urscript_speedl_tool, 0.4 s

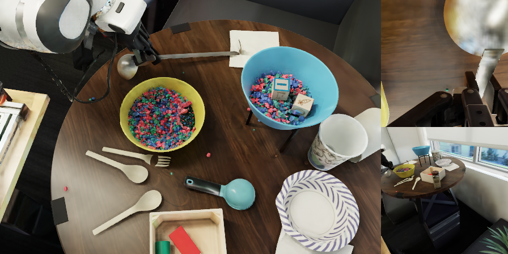R -81 623 495, 42 90 9, -22 0 97, 13. Camera 668, 0 89 45, 100 0 0

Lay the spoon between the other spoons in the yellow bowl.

speedl(in_tool([-0.001, 0.000, -0.001, 0.00, 0.00, 0.02]), a=5)
rq_move(167)
